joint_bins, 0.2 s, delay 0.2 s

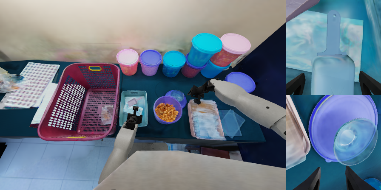R joints -32 -58 61 83 51 41 36, 536 -338 130, 11 31 -94, 33 88 33, 35. L joints -22 7 -15 -99 8 43 -8, 386 122 25, 52 -9 -85, -17 -98 0, 74. Torso joints -94. Base. Head 0 63. Camera 160 59 893, 44 0 -90, 0 -100 0

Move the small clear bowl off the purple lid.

128 128 128 128 128 128 128 98 127 128 128 109 129 139 128 212 128 128 128 128 128 128
